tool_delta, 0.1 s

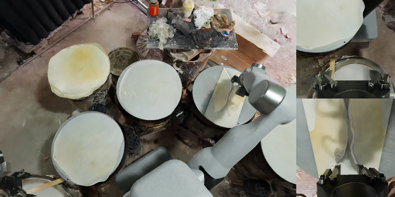R 526 1069 483, 17 93 33, -89 0 45, 37. L -516 960 -79, 28 94 -18, 46 -29 -84, 88. Camera 1899, 0 94 34, 100 0 0

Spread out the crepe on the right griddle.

R502500502499500500492 L500500500500500500499
